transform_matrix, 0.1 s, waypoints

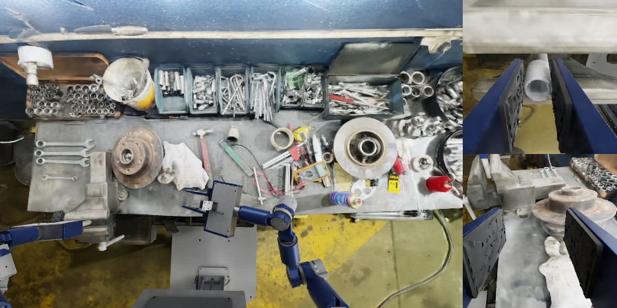R 331 41 261, 15 89 -42, 99 -17 0, 42. L 229 442 199, -5 0 -100, 9 -100 0, 18. Camera 396 -99 1057, 11 0 -99, 2 -100 0
right matrix: 0.072 0.986 0.153 0.331 0.416 -0.169 0.894 0.041 0.907 -0.001 -0.422 0.261; gripper: 0.042
left matrix: 0.994 0.090 -0.055 0.229 0.090 -0.996 -0.001 0.442 -0.055 -0.004 -0.999 0.199; gripper: 0.018

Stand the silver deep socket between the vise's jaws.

right matrix: 0.071 0.986 0.153 0.331 0.416 -0.169 0.894 0.041 0.907 0.000 -0.422 0.262
left matrix: 0.994 0.090 -0.057 0.228 0.090 -0.996 -0.001 0.442 -0.057 -0.004 -0.998 0.197; gripper: 0.000
